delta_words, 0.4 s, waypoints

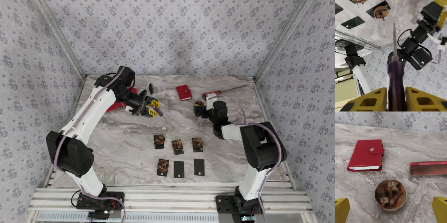R 205 788 559, -22 41 88, 97 0 24, 83. L -41 609 398, 81 58 -8, 28 -27 92, 17. Camera 868, 0 84 54, 100 -1 0

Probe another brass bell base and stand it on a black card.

R up 3 away 5 tipaway 1 cw 1 open 2 L right 0 close 17
